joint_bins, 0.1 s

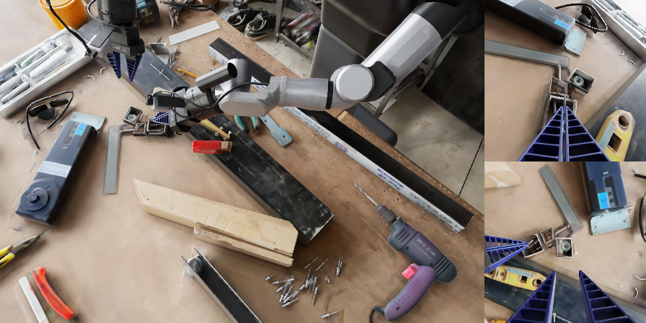R joints -77 -55 41 -54 -81 79 -102, 579 -277 135, 37 24 -90, 44 -90 -6, 34. L joints -71 10 -47 -51 49 35 68, 576 -166 55, 56 -60 -57, -55 -78 29, 5. Camera 788 435 959, -30 -34 -89, -75 66 -1

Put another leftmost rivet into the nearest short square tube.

128 128 128 128 128 128 128 82 127 128 128 129 129 128 129 0
